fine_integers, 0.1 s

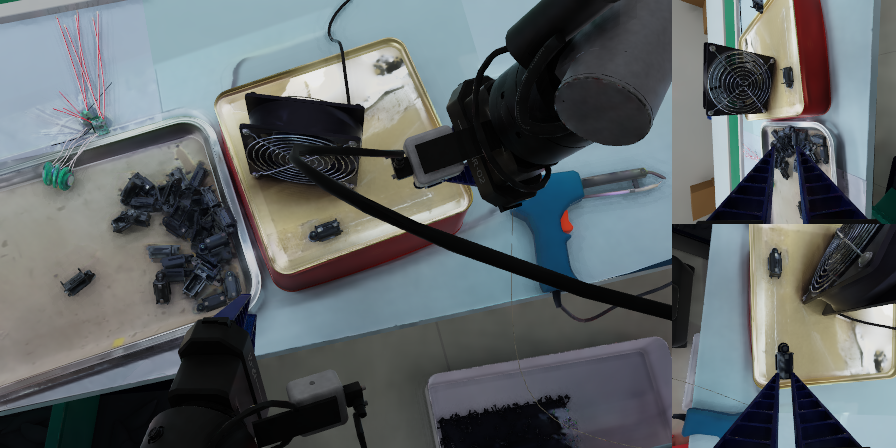R 441 -146 121, 13 36 -92, 97 14 19, 14. L 336 79 137, 74 -35 -58, -62 -1 -79, 23. Camera 157 36 855, 32 -7 -94, -22 -97 0
44075,-14608,12102,-19020,-22640,-5502,1357,33614,7893,13748,-16101,19075,-11825,2325

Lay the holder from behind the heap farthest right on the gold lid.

43783,-15307,9899,-18747,-23117,-5965,0,34844,8856,13093,-17390,19668,-10366,1950
